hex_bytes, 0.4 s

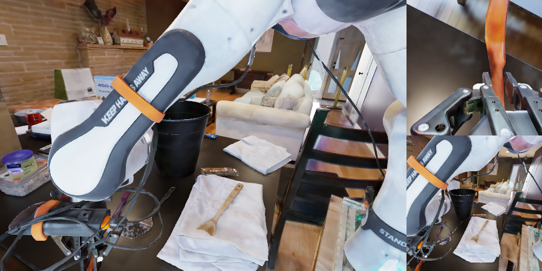R -223 430 274, -1 98 -20, -100 -2 -3, 23. Camera 487, 2 40 92, 100 -4 0

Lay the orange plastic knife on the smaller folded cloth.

7FC7F7811800800800FE7
